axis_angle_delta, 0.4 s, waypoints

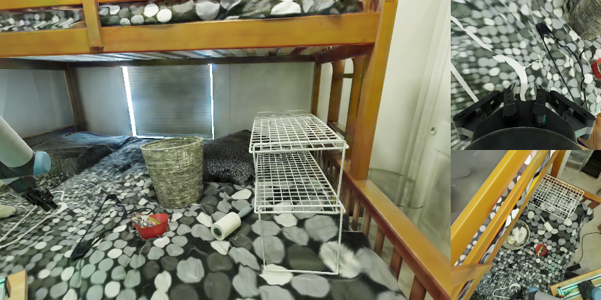R 188 598 61, 43 -9 -90, 50 -80 32, 42. Camera 244 -464 541, 58 76 -31, 79 -61 -2

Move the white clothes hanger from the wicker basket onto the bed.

position: -0.2 0.0 1.3; rotation: 0.85 -0.41 -0.34 0.1; gripper: 4.5
